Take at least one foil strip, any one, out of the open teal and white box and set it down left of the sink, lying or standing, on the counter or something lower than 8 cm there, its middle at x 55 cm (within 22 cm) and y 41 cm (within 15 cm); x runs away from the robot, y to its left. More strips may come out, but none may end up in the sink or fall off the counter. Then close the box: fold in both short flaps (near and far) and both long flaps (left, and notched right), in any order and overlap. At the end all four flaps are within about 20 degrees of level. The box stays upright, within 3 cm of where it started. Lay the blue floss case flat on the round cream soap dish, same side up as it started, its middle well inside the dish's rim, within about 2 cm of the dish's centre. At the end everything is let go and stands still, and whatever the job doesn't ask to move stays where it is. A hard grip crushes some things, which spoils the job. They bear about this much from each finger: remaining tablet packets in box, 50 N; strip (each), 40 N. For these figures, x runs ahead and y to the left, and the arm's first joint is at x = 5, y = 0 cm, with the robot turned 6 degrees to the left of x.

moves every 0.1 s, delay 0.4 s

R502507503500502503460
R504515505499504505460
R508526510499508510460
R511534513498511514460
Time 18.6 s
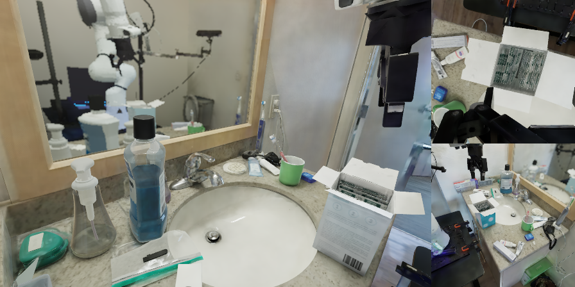C519 R572514334528596508451522415088e652437260

R513539514498513516460
R515539513498513517460
R514540511499513516463
R512540509500512516473
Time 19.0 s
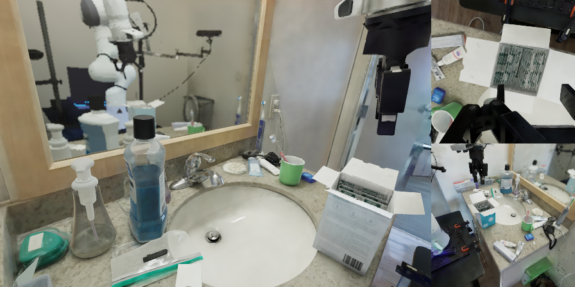C519 R573520337523597506447518417056e652437260

R509541507500509513482
R508541505500508511492
R505528503500505508500
R503526502500503505500
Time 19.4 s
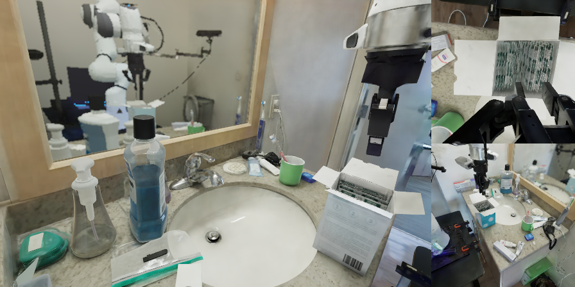C519 R577533341510599500435507424018e655438260

R501524503501502504500
R500525503500501503500
R500520504500502503500
R500518504
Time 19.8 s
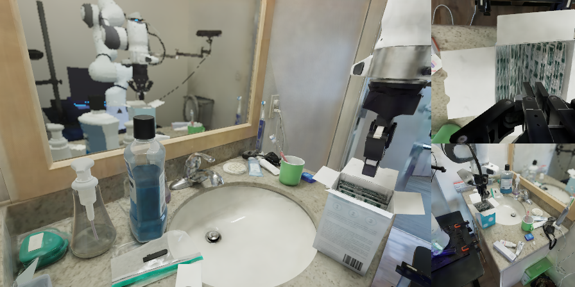C519 R579544342503600500431502428010e655438260

R500515505
R500514504
R500513504
R500512504
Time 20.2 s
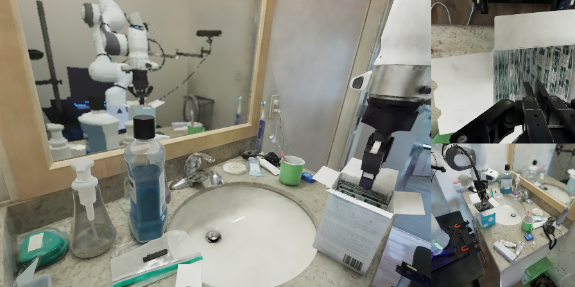C519 R579550342502600500430501428010e654437261

R500510505
R501509505
R501510505
R501508504
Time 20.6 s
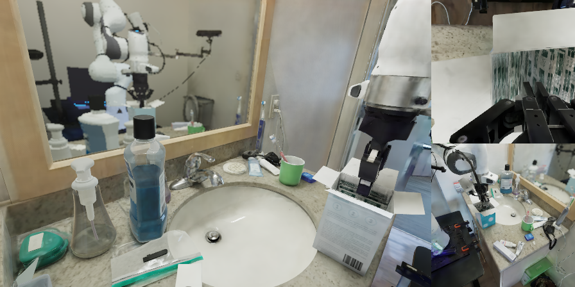C519 R579554342502600500430501428010e653437262

R501507504
R501505504
R501503505
R501501505
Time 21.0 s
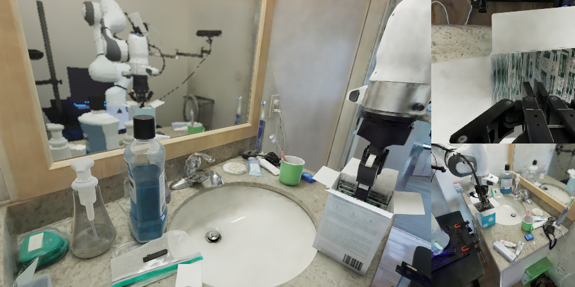C519 R579556342501600500430501428010e652436264

R501501505
R501501503
R500501502
hold
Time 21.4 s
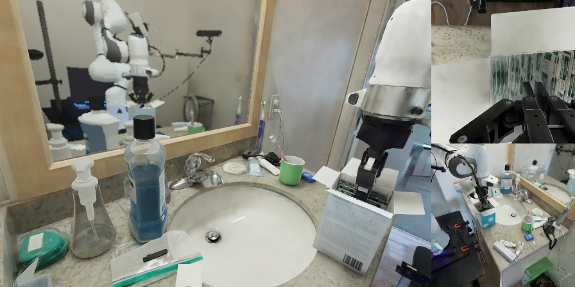C519 R579557342501600500430501429010e651436264

hold
hold
hold
R500502499
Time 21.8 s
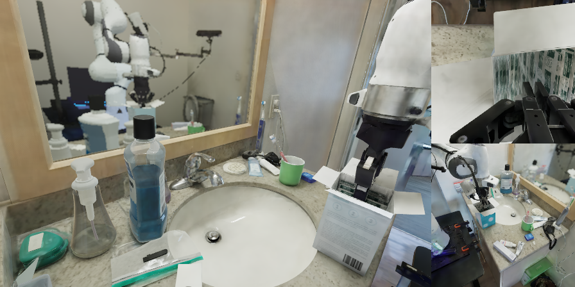C519 R579557343500600500429500430010e651436264

R499503499
R499506499
R499507499
R499506499
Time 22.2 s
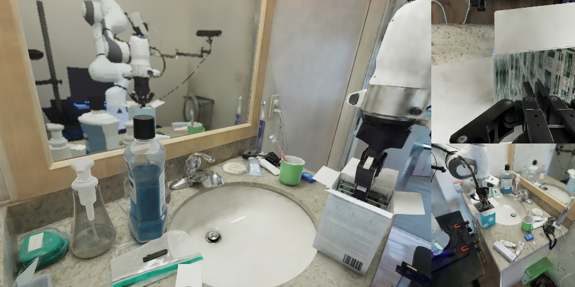C519 R579557343500600500429500429010e650436264

R499505499
R499503499
hold
R499500499500499500491
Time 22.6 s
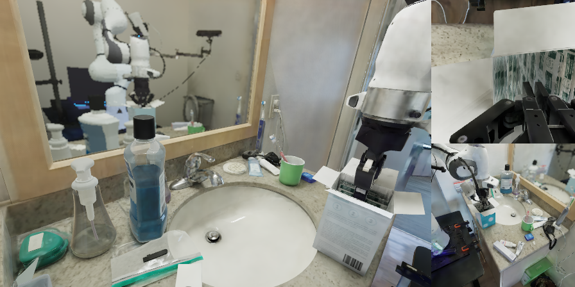C519 R579559343500600500429500429010e650436265

R499500499500499500491
R499500499500500500493
hold
hold
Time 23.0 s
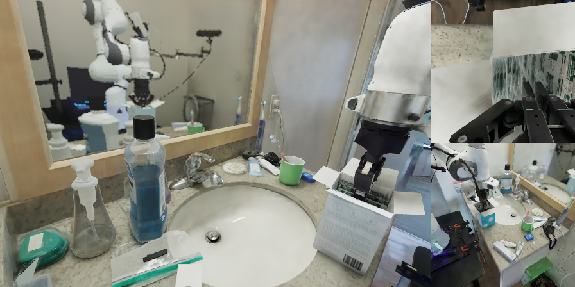C519 R579559343500600500429500429008e649435265

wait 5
R499491499
R499483499
R499469499
R500457499
R501448498
R502444497
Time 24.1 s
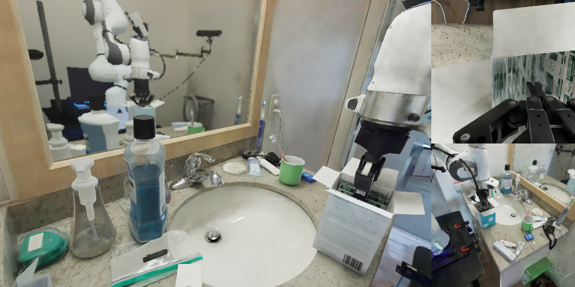C519 R579559343499600500430500429002e650436265

R502444496
R503445495
R503446495
R503446495
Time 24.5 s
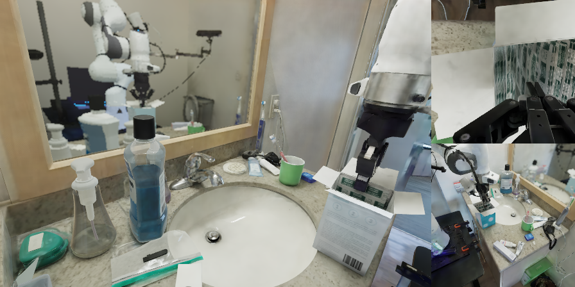C519 R578548344499600501429500429002e654437261

R503446496
R503446496
R503447496
R504447496
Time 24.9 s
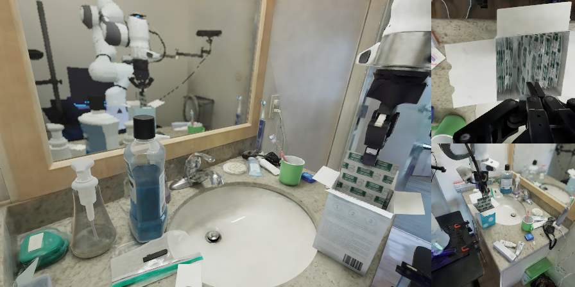C519 R578534344498600501430500429002e658440256

R504453496
R504458496498500498498
R504471495498500497498
R504482495498500497498
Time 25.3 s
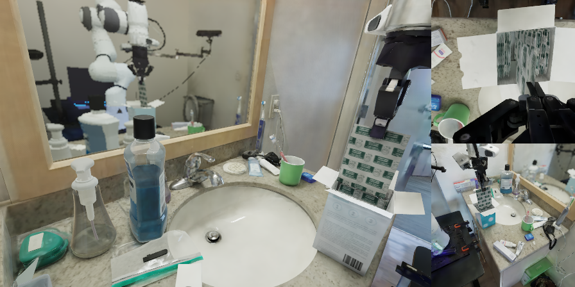C519 R578520344498600501430500429002e660441254

R505489496498500497498
R505493496498500498498
R505493496498500498498
R505493496498500498498
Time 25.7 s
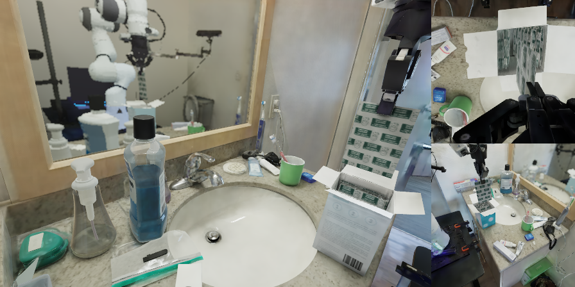C519 R577511344498600502430500429002e660442253

R504493498
R503495499
R502497500
hold
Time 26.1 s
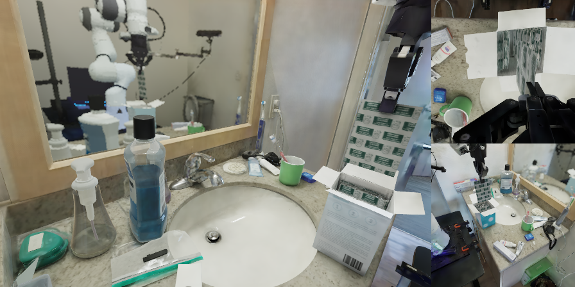C519 R578511343499600501430500429002e660442253

hold
hold
hold
hold
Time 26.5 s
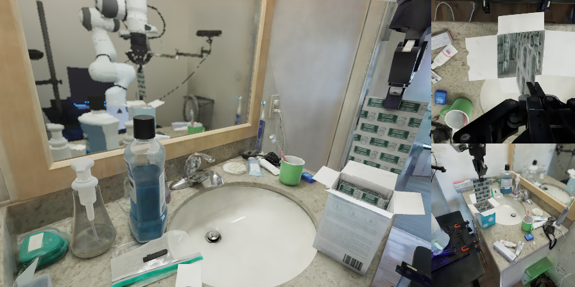C519 R579509342500600500430500429002e660442254

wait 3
R492500496498498501498
R484500491496496501498
R472499484492494503498
R463497478489492504498
R459496476487491505498
R457496475486490505498
R456498475485490505498
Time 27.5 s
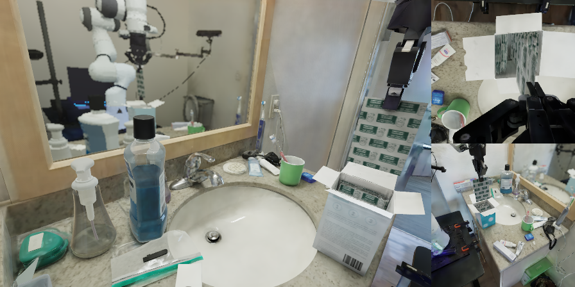C519 R576510340499600497432498427002e660441256

R456499476485490505498
R457504476484489506498
R458508477484489506498
R460515478483488506498
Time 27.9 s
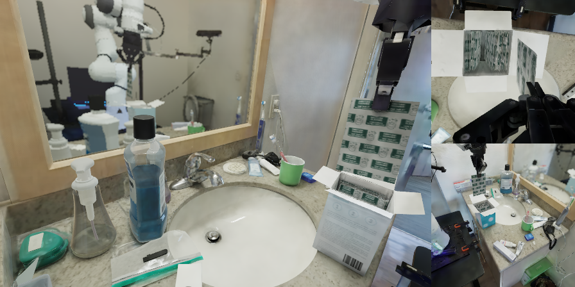C519 R564509332496599485440485422002e657438262

R462520479483488506498
R464525480483488506498
R465528482483488506498
R467531484483489506498
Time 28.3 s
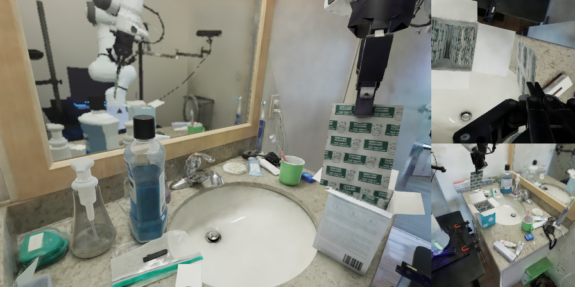C519 R552512324493595469450470419002e650435270

R468534486484489507498
R470536487484490507498
R471538488485490507498
R472540490486490507498
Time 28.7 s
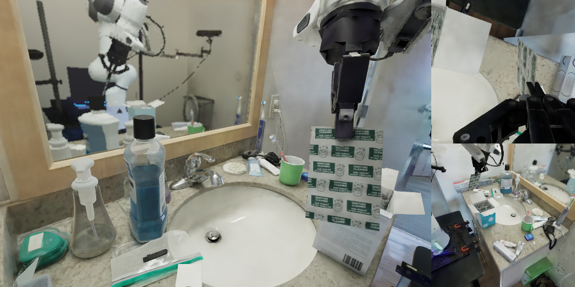C519 R543520317495588453462454419002e641433278

R472541491486490507498
R472541491486491507498
R473541491486491506498
R474541491485490506498
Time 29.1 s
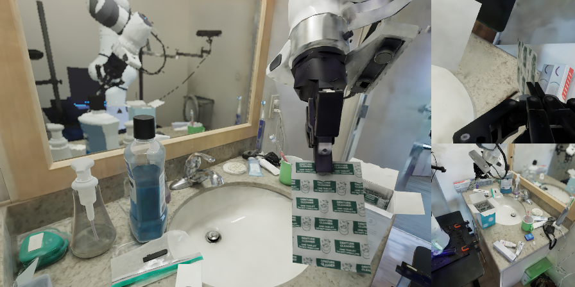C519 R537531312497579438475440424002e628433287

R474540490485490506498
R474539490484490506498
R474539489484490506498
R474540489485490506498
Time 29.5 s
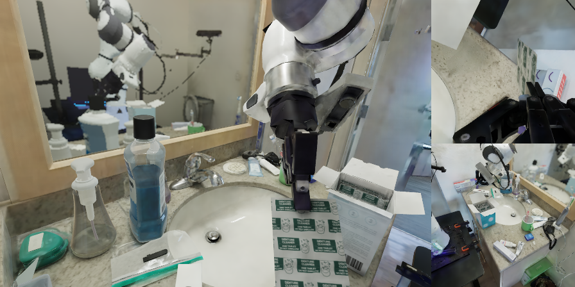C519 R531544308500569428486429431002e614437295

R474540489485490506498
R476538491486492506498
R479536493488494505498
R484530498491497504498
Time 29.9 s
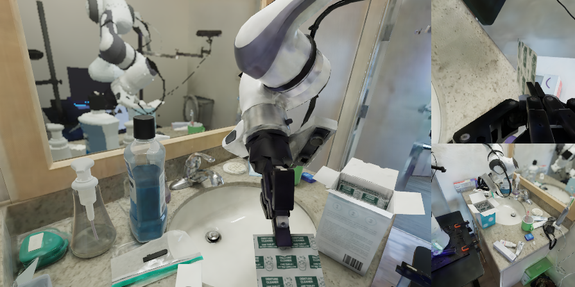C519 R526557304506558419497419441002e599444303

R488524500493499503498
R491514502495501502498
R492506502497502502498
R493504502
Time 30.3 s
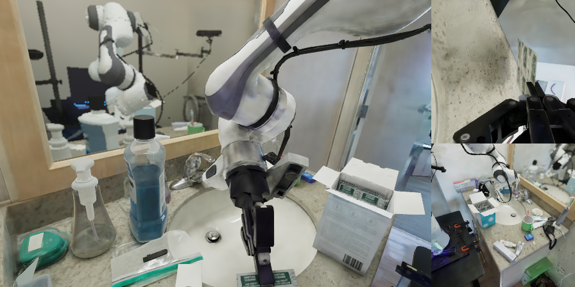C519 R521571301512550414504414450002e587454309

R493503501
R493503501
R493503501
R493505499500502501540
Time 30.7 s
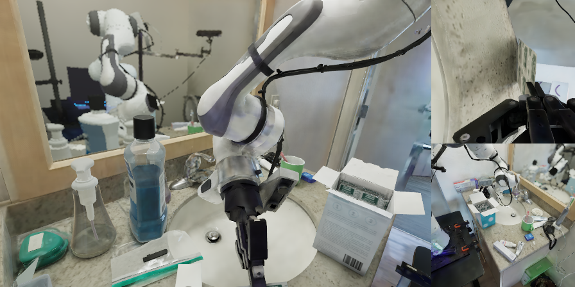C519 R521574301513547413505412454002e583458312

R494507498500502501540
R496507499500502501540
R497505499500502501540
R497503501500502501540
R497502502500501501540
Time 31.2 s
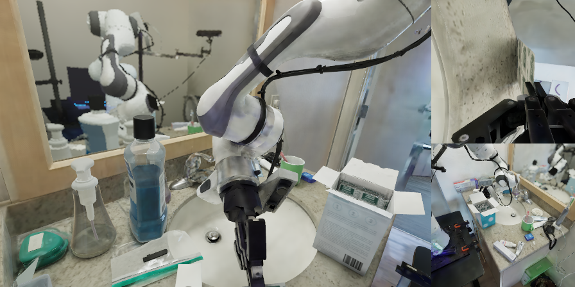C519 R520575301512547412506412454015e583459313

R497501501500501501540
R497501501500501501538
R497499506502499502528
R497498511504497502519
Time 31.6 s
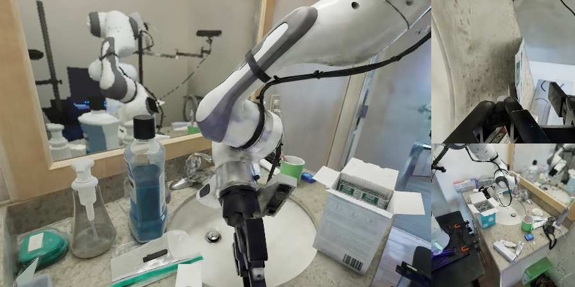C519 R520577301512547412505412454051e582460313

R500491522508492503510
R504486532512488503500
R512477532513487503500
R520467529512487503500
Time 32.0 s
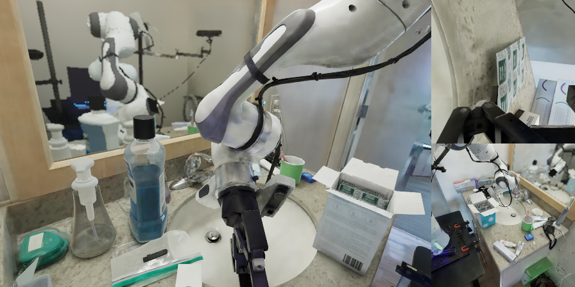C519 R519577302512547413506412453087e582460314

R527459524511487502500
R532454521510488502500
R533453519510488502500
R535454517510489502500
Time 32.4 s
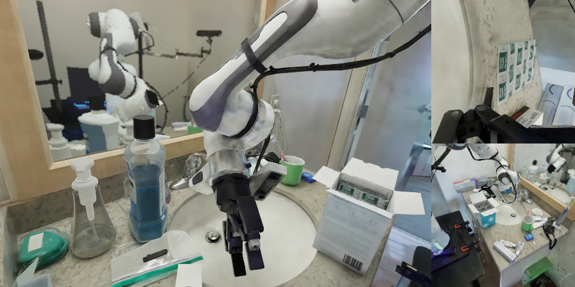C519 R519575310519557420515418445088e583459313

R537455515510488502500
R539457514510488502500
R540459514510488502500
R541460515510488502500
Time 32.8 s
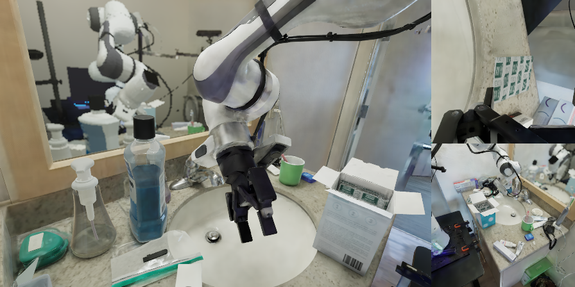C519 R524563318526566429524425439088e589453310

R543463516510488502500
R544465517511487502500
R546469518511487502500
R546472519512486502500
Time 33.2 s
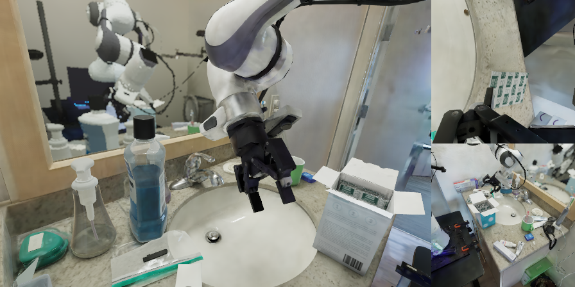C519 R531553325531573440533432434088e596446306

R548478520512486502500
R548483521513485503500
R547491523513485504500
R544497523513486505500
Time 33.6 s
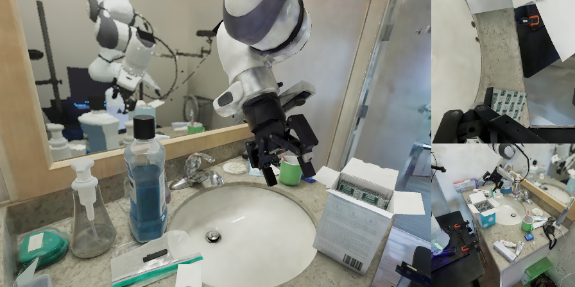C519 R541544333537580453543440432088e603441301

R535499515509490504500
R532501513508491504500
R529501512508492504500
R527501512508492504500
